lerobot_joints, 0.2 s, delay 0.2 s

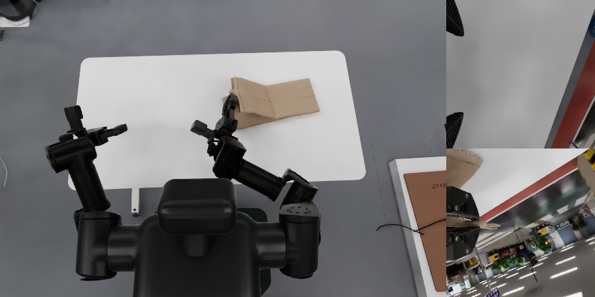R joints -29 -19 62 -98 2 63 -47, 574 -101 124, 97 -17 -14, 5 -44 90, 9. L joints -11 14 22 -114 -12 88 -57, 468 337 93, 61 -38 -70, -6 -90 43, 94. Camera -22 -47 1281, 31 -2 -95, -2 -100 1
{"right_j1.pos": -28.9, "right_j2.pos": -18.6, "right_j3.pos": 62.5, "right_j4.pos": -97.9, "right_j5.pos": 1.7, "right_j6.pos": 62.8, "right_j7.pos": -46.7, "right_grip.pos": 10, "left_j1.pos": -10.5, "left_j2.pos": 13.7, "left_j3.pos": 21.8, "left_j4.pos": -114.3, "left_j5.pos": -11.8, "left_j6.pos": 88.0, "left_j7.pos": -57.1, "left_grip.pos": 100}

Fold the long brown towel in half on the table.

{"right_j1.pos": -29.0, "right_j2.pos": -18.4, "right_j3.pos": 62.8, "right_j4.pos": -98.2, "right_j5.pos": 1.7, "right_j6.pos": 63.9, "right_j7.pos": -46.4, "right_grip.pos": 51, "left_j1.pos": -10.5, "left_j2.pos": 13.7, "left_j3.pos": 21.8, "left_j4.pos": -114.3, "left_j5.pos": -11.8, "left_j6.pos": 88.0, "left_j7.pos": -57.1, "left_grip.pos": 100}
